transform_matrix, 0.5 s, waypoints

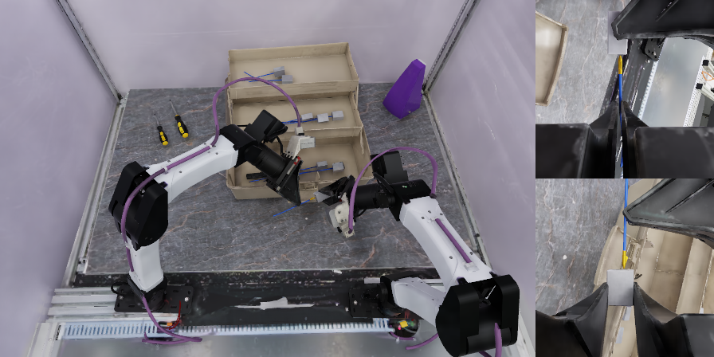R 231 -134 169, 11 85 -52, 62 34 70, 24. L 220 -67 174, -26 -77 -58, -64 -32 70, 1. Camera -166 -18 943, 50 3 -86, 2 -100 -2
right matrix: -0.775 0.622 0.113 0.231 0.400 0.344 0.849 -0.134 0.489 0.703 -0.516 0.169; gripper: 0.024
left matrix: 0.725 -0.638 -0.261 0.220 -0.554 -0.315 -0.770 -0.067 0.409 0.703 -0.582 0.174; gripper: 0.001

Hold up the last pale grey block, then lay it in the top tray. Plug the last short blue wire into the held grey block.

right gripper: 0.000
left matrix: 0.723 -0.637 -0.268 0.220 -0.560 -0.314 -0.767 -0.067 0.404 0.704 -0.583 0.172; gripper: 0.000
